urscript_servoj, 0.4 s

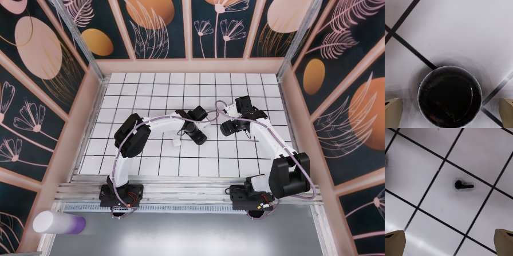R joints 14 75 54 -44 -7 -15, 293 -218 122, 39 21 -90, 49 -87 1, 72. L joints -50 121 86 -37 0 0, 300 -49 19, 19 -22 -96, -77 -64 -1, 77. Camera -186 -53 947, 49 2 -87, 1 -100 -2
servoj([0.2420, 1.3012, 0.9413, -0.7622, -0.1186, -0.2569]) # right
rq_move(59) # right
servoj([-0.8667, 2.1182, 1.4958, -0.6446, -0.0061, -0.0059]) # left
rq_move(44) # left

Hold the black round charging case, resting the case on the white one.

servoj([0.2690, 1.3577, 0.8771, -0.6406, -0.2868, -0.4646]) # right
rq_move(58) # right
servoj([-0.7866, 1.8661, 1.3405, -0.6974, -0.0110, -0.0182]) # left
rq_move(41) # left
